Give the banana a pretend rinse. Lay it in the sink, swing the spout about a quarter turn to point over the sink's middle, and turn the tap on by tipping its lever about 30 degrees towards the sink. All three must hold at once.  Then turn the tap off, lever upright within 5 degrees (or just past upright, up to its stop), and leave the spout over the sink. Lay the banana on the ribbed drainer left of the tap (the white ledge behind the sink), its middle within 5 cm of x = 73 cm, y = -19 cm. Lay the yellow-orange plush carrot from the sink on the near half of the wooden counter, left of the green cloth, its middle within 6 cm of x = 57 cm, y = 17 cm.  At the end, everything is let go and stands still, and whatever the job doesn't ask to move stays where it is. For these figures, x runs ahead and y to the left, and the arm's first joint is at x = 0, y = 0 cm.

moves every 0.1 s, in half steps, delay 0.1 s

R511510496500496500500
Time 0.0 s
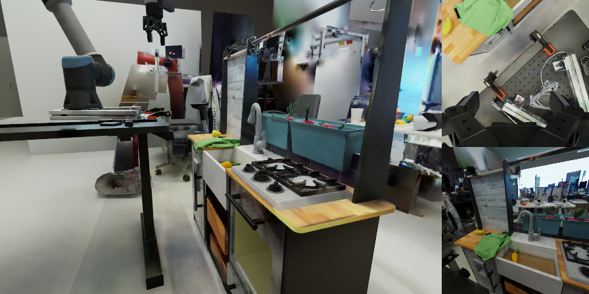C513 R425448543501600502461502408085

R521518490500492500500
R550544481500482500492
R570562471500474502492
R595588462500464502492
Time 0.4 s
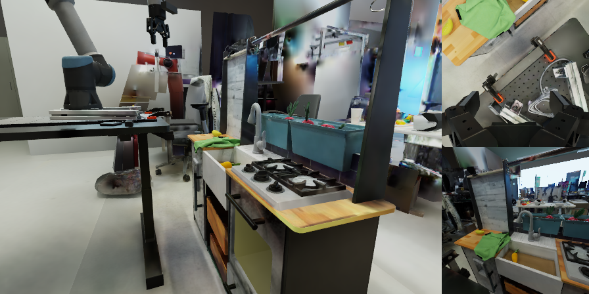C513 R431452540502600501468502405081

R604596456500458502500
R611604454500456502492
R611602454500456502492
R611602454500458502492
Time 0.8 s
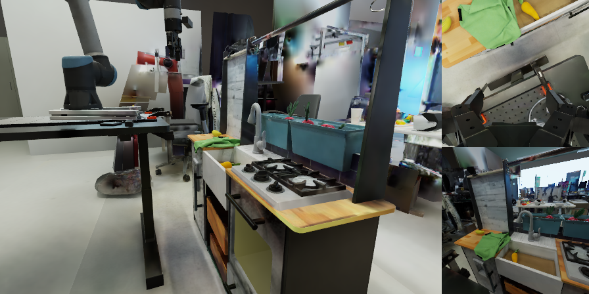C513 R450468533501600501493501400073

R611602454500458500500
R611602454500458502492
R611600454500456502493
R611600455500456502493
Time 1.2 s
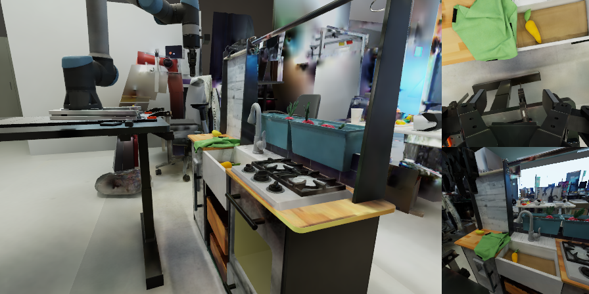C513 R471486525501600501519501402065

R609602455500458500500
R598610459498460500493
R591614461498462500493
R577620468500464502493
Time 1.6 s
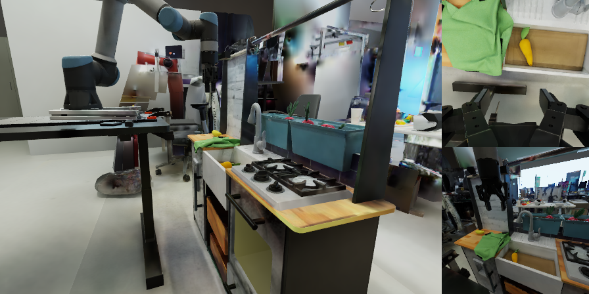C513 R490504517501600500544500410058

R570620471500468502500
R557624476500470502500
R548626478500472500500
R537628484500474502500
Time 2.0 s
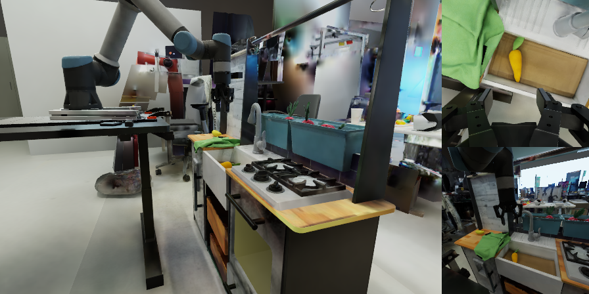C513 R503525512500600500561500421054

R530626486500478502500
R519614490500482502500
R512600494500486500500
R505570497500490500500
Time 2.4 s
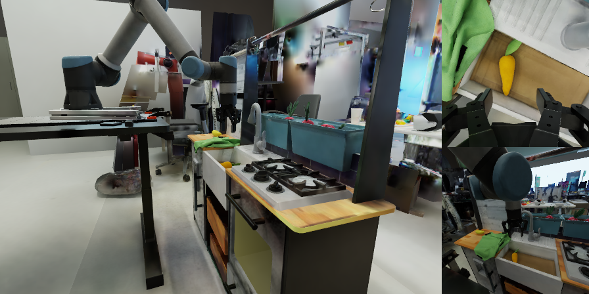C513 R508546510500600500571500430054

R502548498500494502500
R498522500
R498512500
R496504501
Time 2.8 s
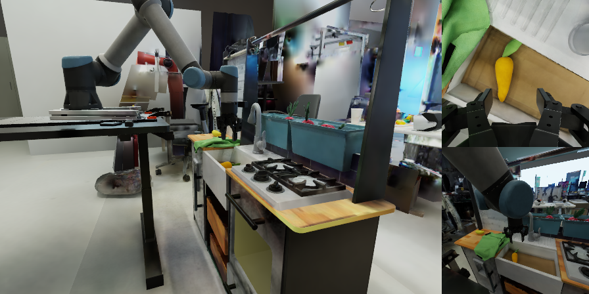C513 R509554509500600499574500433054

R496504501
R496506501
R496504501
R496504501
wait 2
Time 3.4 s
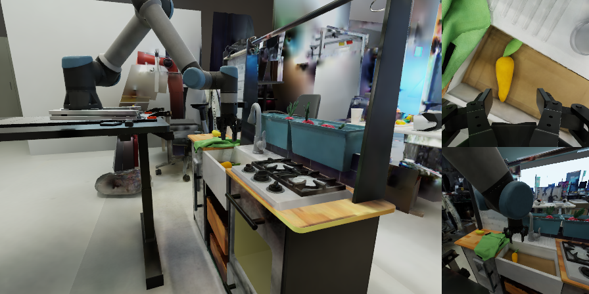C513 R509554509500600499574500433054

hold
R497514503503502503500
R496528507507504506500
R493558513512510511500
R490576516515514514500
R488584516513514513500
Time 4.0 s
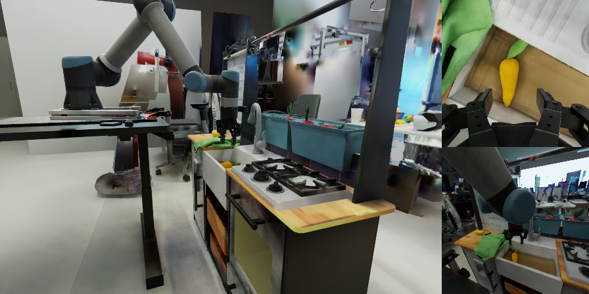C513 R508560511495600504572506430054

R491578512510510509500
R494570509503504505500
R496566507
R497562505
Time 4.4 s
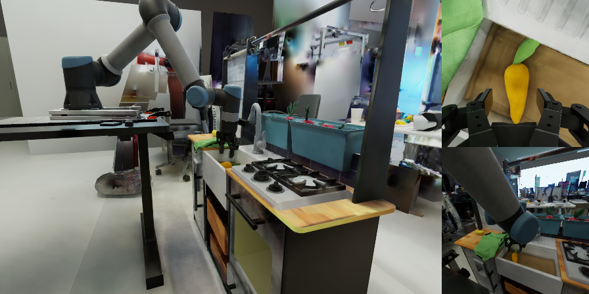C513 R506574513490599510567514427054

R497562505
R497548503
R499536504
R502518502502500498460
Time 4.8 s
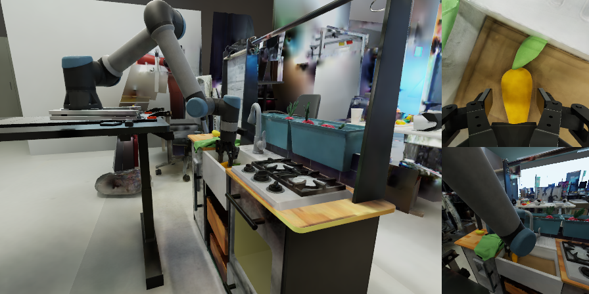C513 R505584514490599510567514427054

R502512502500500498460
R502502502500500498460
R502502500500502500461
R500502502502502502475
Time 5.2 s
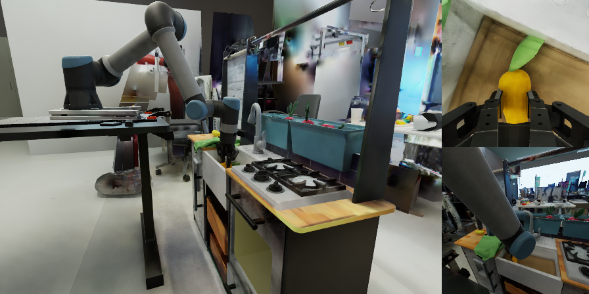C513 R505586514491599510567513427023

R498504502500500502481
R498502502500500500481
R498502500500500500481
hold
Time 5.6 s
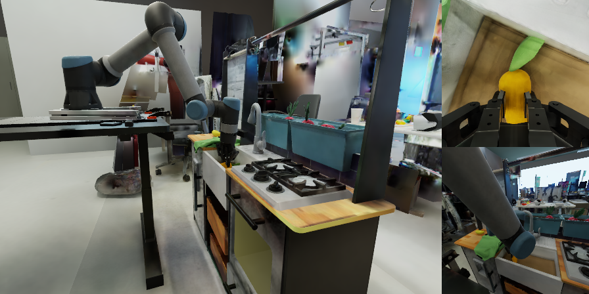C513 R505586514491599510567514427020

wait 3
R500488500
R502474498
R505436495500494500490
R508406492502490498490
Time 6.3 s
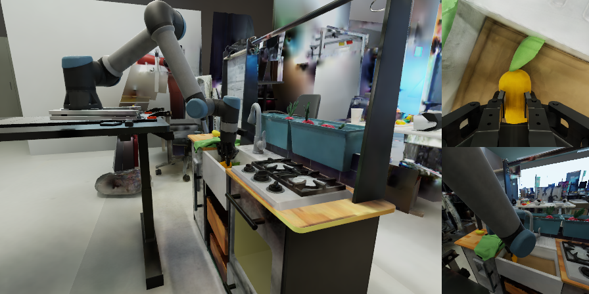C513 R505583514490599510567514427020

R509374490503476497490
R509366490503468497490
R505360497503458497490
R501360504505456497490
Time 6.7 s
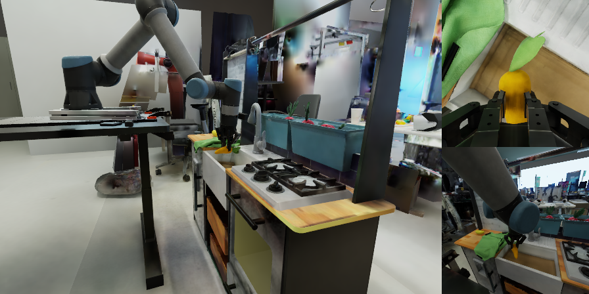C513 R506563513490599510578514439019

R484384542505452495490
R469408573505452495490
R451450614503454495490
R444470629505456495490
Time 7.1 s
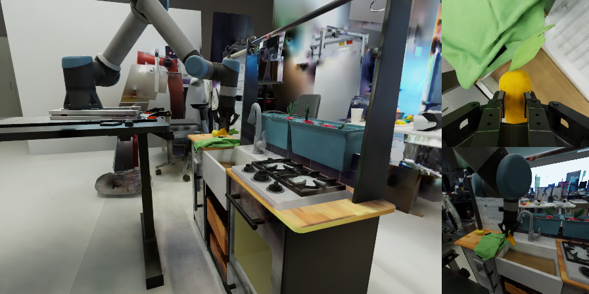C513 R502545521489599510592514465019

R439488644505458495490
R439488642505458495490
R440490644503458495490
R439490644503458495490
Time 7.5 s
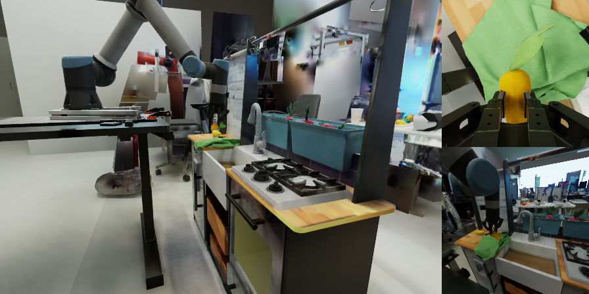C513 R491543546488599510599512491019

R439490644505458495490
R439490644505458495490
R442496639505458495490
R442500637503460495490
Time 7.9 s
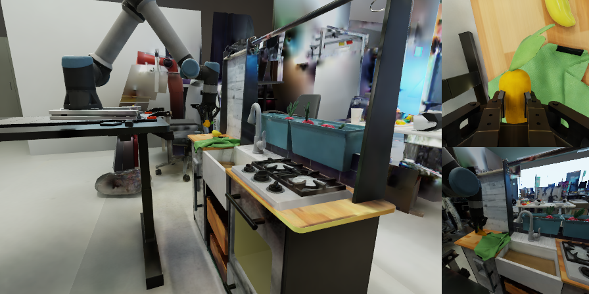C513 R479543572488599509598510517019

R451522614503468497490
R455540598502474498490
R468562569502484498490
R475566554502490498490
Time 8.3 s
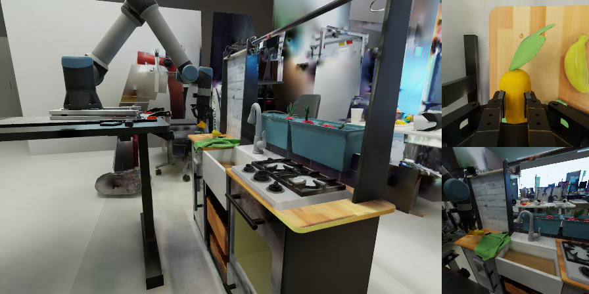C513 R470547592488599509593508536019

R487568532
R490564524
R494548515
R497536512
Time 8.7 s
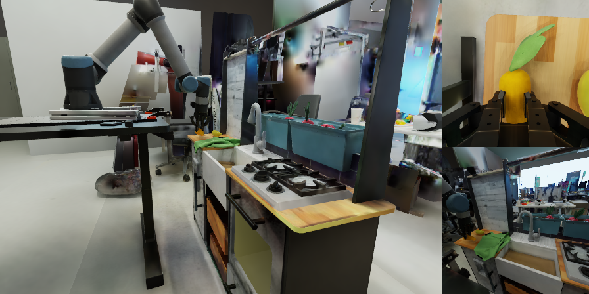C513 R467559597489599509592507539019

R501516506
R503506505
R503498503
R503498503
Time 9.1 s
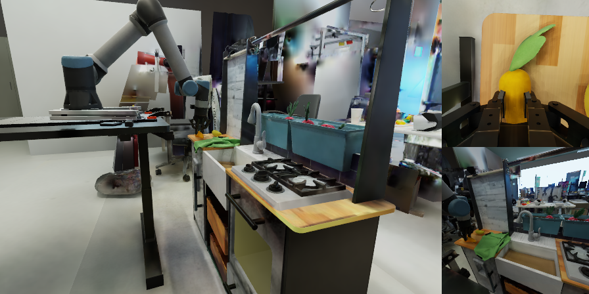C513 R466563598489599509592507539019

hold
hold
hold
hold
R500502500500498500535
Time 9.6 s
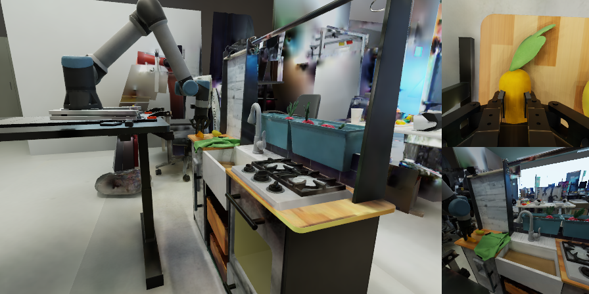C513 R467563598489599509592507539019

R500506500500498500535
R500508500500500500535
R500506500500500500526
R500490500500500500514
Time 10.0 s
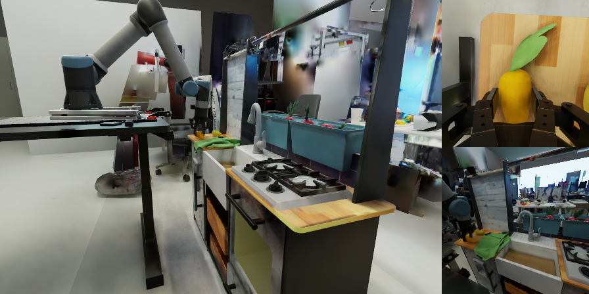C513 R467563598489599509592507539046

R500474500
R502442500
R502420500
R523414507499498494500
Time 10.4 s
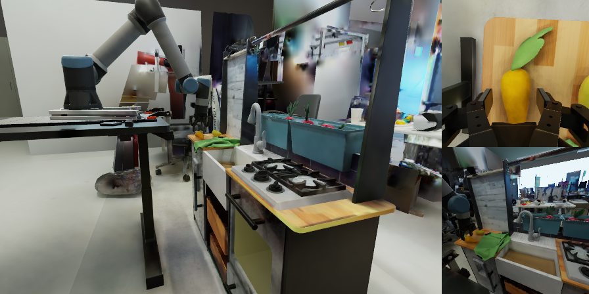C513 R467558599488599509592507540054

R542426512496494489500
R575460523496490483500
R592484527494488480500
R594504530494488480500
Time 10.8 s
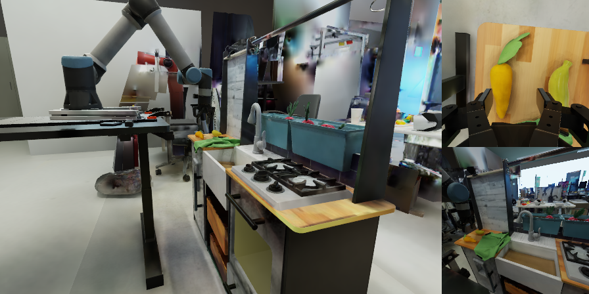C513 R476547601495600507590502543054

R583508525494490482500
R558508517495492487500
R541506511498494491500
R518502504
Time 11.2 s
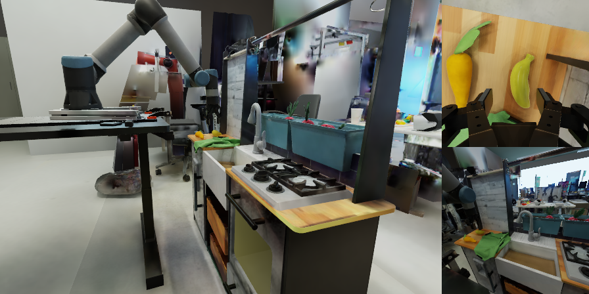C513 R489548606505600504587494548054

R508502502
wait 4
R500510500
R500520500500496500500
R500544502500492500500
